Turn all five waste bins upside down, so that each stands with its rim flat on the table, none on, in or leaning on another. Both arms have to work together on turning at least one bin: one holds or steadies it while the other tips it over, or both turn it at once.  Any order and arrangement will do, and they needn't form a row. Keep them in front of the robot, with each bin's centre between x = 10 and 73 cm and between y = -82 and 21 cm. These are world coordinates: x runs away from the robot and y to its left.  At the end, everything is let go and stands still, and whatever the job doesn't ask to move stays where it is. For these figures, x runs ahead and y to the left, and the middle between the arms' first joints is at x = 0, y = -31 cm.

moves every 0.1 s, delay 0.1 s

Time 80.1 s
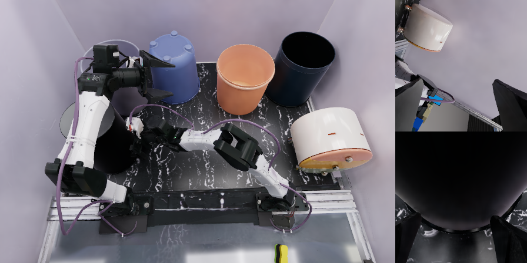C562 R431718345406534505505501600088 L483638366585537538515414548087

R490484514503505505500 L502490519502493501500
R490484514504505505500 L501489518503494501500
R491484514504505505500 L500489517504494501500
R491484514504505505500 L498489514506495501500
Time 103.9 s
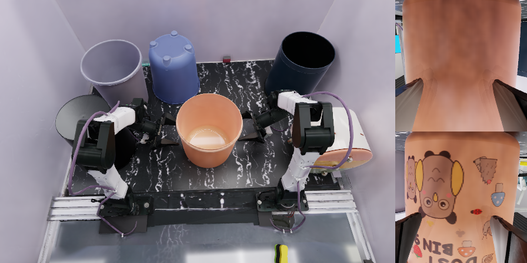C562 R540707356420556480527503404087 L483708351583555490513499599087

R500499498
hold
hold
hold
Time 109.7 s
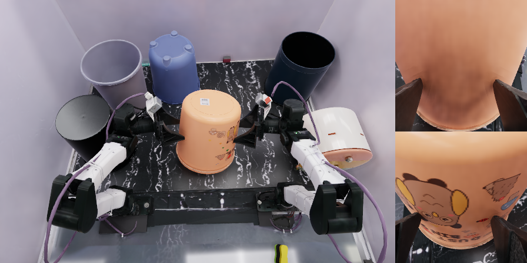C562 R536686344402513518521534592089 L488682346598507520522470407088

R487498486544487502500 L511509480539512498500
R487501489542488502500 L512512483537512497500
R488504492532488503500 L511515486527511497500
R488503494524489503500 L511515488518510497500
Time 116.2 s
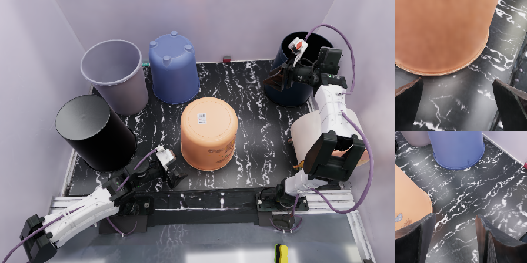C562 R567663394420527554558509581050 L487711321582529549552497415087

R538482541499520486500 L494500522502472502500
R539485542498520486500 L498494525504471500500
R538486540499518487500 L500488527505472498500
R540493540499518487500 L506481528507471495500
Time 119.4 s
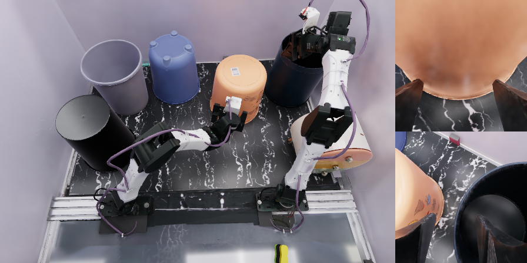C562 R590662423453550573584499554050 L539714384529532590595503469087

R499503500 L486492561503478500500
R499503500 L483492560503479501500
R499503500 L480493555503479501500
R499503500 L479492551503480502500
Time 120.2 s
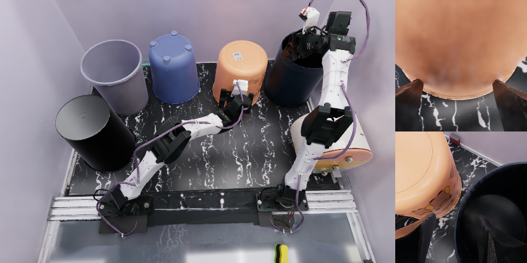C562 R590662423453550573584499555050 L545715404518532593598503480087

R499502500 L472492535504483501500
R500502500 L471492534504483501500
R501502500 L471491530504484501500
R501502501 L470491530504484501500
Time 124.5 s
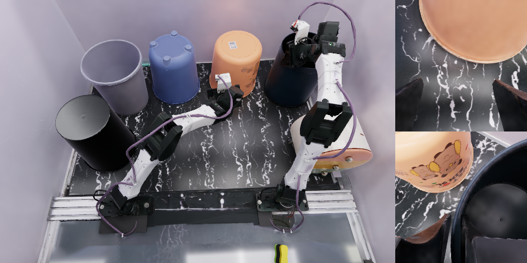C562 R590676423454558567583503556009 L532715405506547588598482504087

R502505499500501497495 L465502473476491481500
R502505499499501498495 L468499472476491481500
R502505499499501498495 L469495471477491481500
R502505498 L469493471477491481500
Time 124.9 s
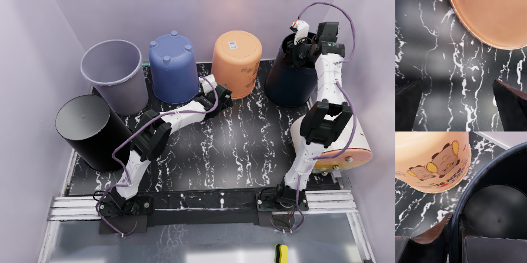C562 R590676423454558567583501556006 L523717398509563577593466517087

R503491501503500496495 L469494471477491482500
R504477504508499494495 L469494471476490482500
R504462505512499492495 L472495473478491484500
R504447507517498491495 L475496474479492486500
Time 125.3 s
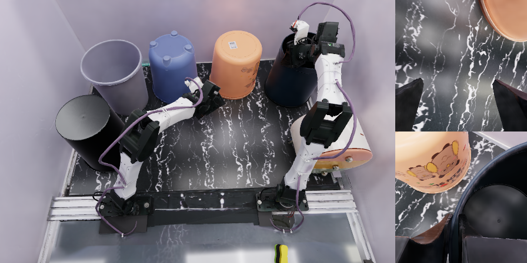C562 R590676423455558567583501555006 L516716392516575564583455532087

R504432508521497489495 L477496475481493487500
R505432508521497490495 L483495480486495491500
R495431500521497491495 L481495480486495491500
R485433493522496492495 L480493481486495491500
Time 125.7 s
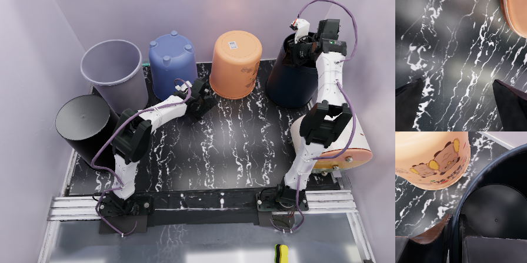C562 R590673422457560567584499555006 L512716388522581554574450545087

R478434486522496492495 L478494480485494490500
R481431488523496493495 L480493484488495493500
R488425496525497494495 L486494487492497496500
R498428506526498494495 L491494488494499499500
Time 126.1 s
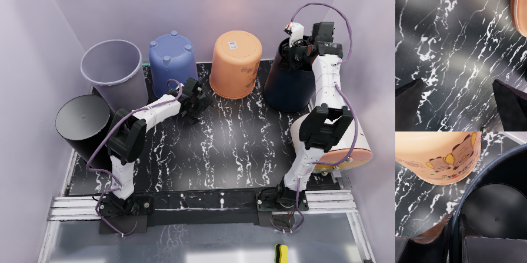C562 R584674416456563564583500556006 L509716386527584547567449553087

R492435499525498494495 L488495485492498497500
R483438490524499494495 L482495483488496494500
R474437480524499495495 L478494481486494492500
R478430487526499496495 L479494484488495494500
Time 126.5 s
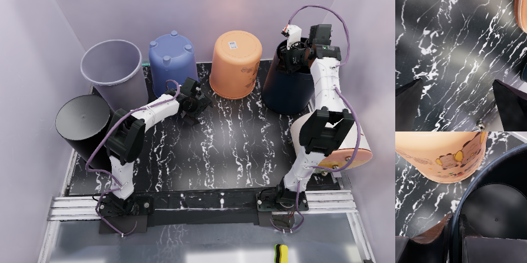C562 R582675411457564564583499556006 L508716384530586542564449557087

R486428500527498496495 L485494486491497496500
R498431513528499496495 L491494487494499498500
R494438509527499495495 L489495485492498496500
R485441497526500496495 L483495483488496494500
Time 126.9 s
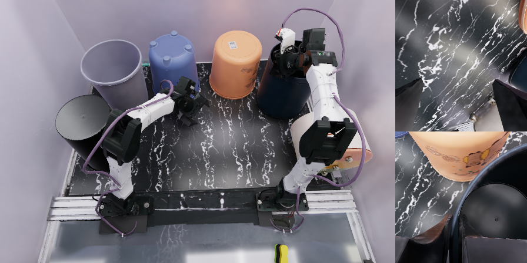C562 R575672405456563564582499557006 L506716383533586538560449562087

R475441486525500497495 L478495481485495492500
R475436488525499498495 L480494483487495493500
R473432490526499499495 L481493482487495493500
R475433493527500499495 L483494480486496492500
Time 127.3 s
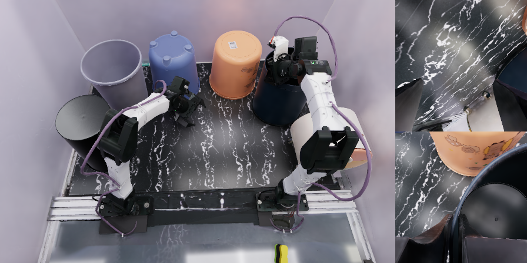C562 R568673397456564563582500557006 L502716381538587532553452569087

R472440490526501499495 L482494479484496490500
R479442494524501499495 L483494481486496492500
R477443494524502500495 L483494481485496491500
R476442495524502501495 L484493479485496491500
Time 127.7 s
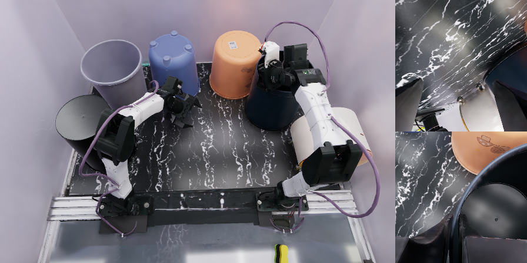C562 R558672389455563563581499558006 L498716379543587525546455576087

R473446490524503501495 L483492478484495489500
R478444495523503502495 L484493480486496491500
R477444495523503503495 L485492480485496491500
R477444497523504504495 L486492480485496490500
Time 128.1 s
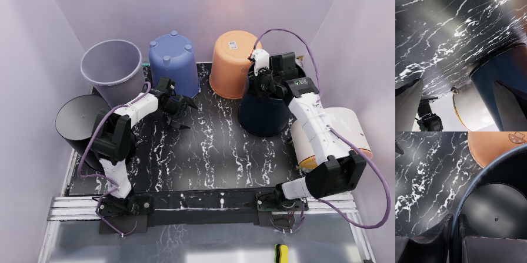C562 R549672380455564563581498559006 L495715377550585519539459583087

R473448493522505503495 L484492478483495489500
R479448497521504504495 L485493479485496491500
R476447497521504505495 L485492479485496490500
R476449497520505506495 L487490479485496489500
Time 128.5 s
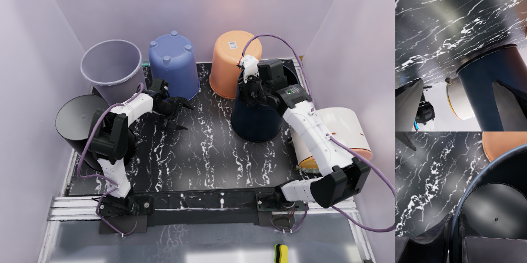C562 R540671373455563563580498560006 L491715376556582513531465588087

R473452493520507505495 L485491478483496488500
R478452497519506506495 L487491480485496490500
R477451497519506507495 L487491480484496489500
R477452497518507508495 L487492478483496489500
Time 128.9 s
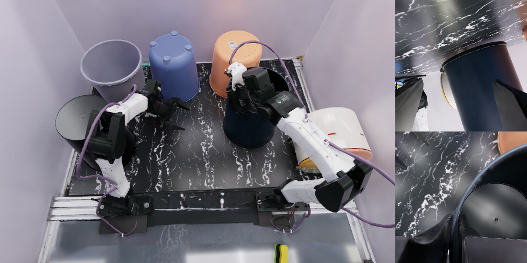C562 R530671365455564562579497561006 L488715374562578509524470592087

R474453494518508507495 L485492477482495487500
R478454497517507507495 L487492479484496489500
R477454497516507508495 L488492479483496489500
R476456498515509508495 L490491479483496488500
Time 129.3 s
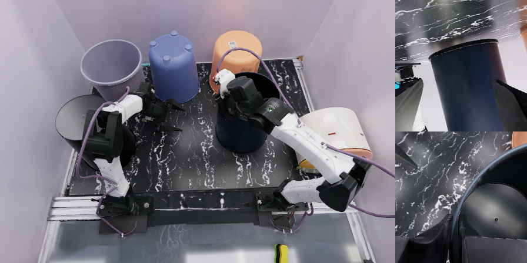C562 R521671358454563563579496561006 L484714372568573505518477596087

R472457496515509507495 L488492478481495486500
R476457500515508507495 L489495479482495488500
R473458500513508508495 L490495480483496489500
R472457501513509508495 L493494481484497490500
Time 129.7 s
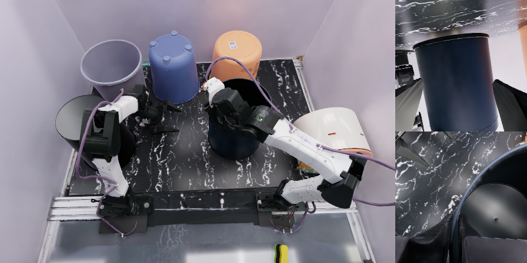C562 R513672350454563563579495561006 L481713371574567502511484598087

R468456499513510507495 L493495481483497490500
R473457501513508507495 L493497482484497491500
R473459500512508508495 L495499482486498493500
R474462500511509507495 L497500483487498494500
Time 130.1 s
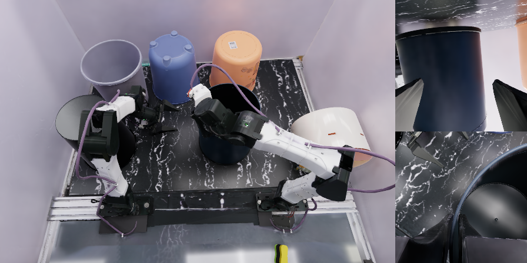C562 R502671344454562564579495561006 L479711370578562502508487599087

R469462498511510506495 L499500484488499495500
R474462501511509506495 L499500485489499496500
R477474501509508507495 L499500486490499496500
R483486503508508506495 L498500487490499497500
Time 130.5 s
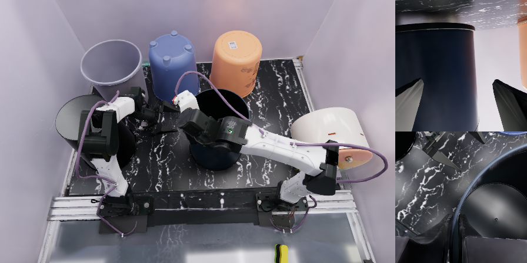C562 R492671338455562564579495561006 L479711369580561500507490599087

R485491505508508505495 L498500491493499498500
R488498507507507504495 L499499495496500499500
R490502507505506504495 L500500497
R495502508504505504495
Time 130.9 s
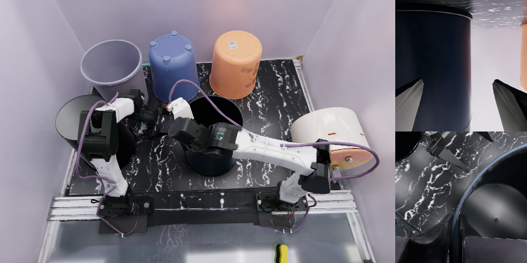C562 R488675335455562564581497559006 L479711366581558497506497600087

R497507507502504502495
R499506505501503500495
R500500500500500500495 L500500500500500500500
hold
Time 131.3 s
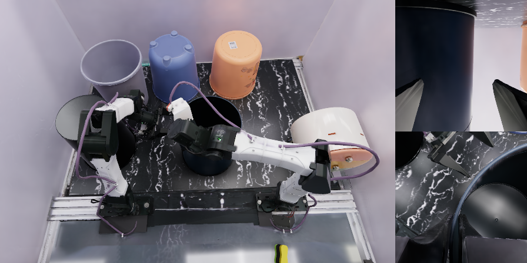C562 R487676336455560566582498557006 L479711366581558496506498600087

hold
hold
R500500500500500500540
R500500500500500500540
R500500500500500500537
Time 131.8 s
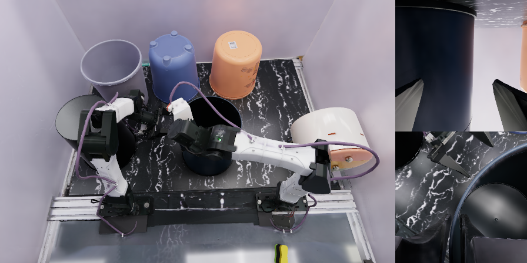C562 R487676335455560566582498557027 L479711366581558496506498600087

R499497500500500501506
R499496500
R499496500
R499496500
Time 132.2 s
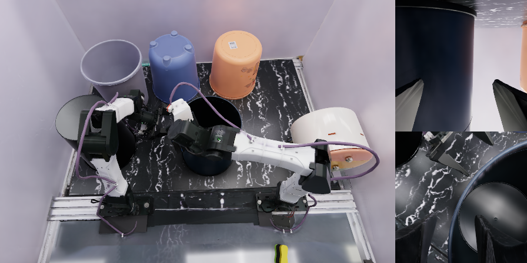C562 R487677335455560566582498557048 L479711366581558496506498600087

R499497500
R499483500
R499469500
R498456500
R499455500
R502478499499500496500
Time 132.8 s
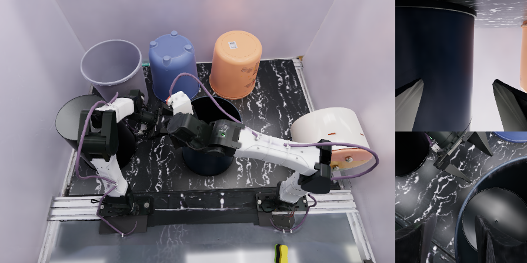C562 R485665336452557567582501557048 L479711366581558496506498600087

R505500499498500493500
R506513499497500492500
R504513499498500493500
R501509500498500496500
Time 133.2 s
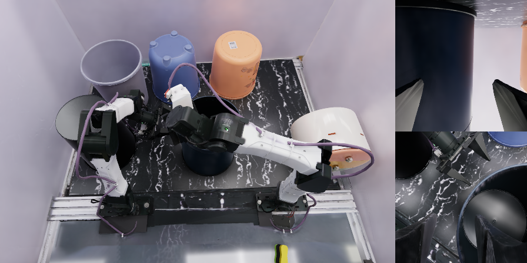C562 R486660336453558567582500557048 L479711366581558496506498600087

R500506500499500497500
R499504500
hold
hold
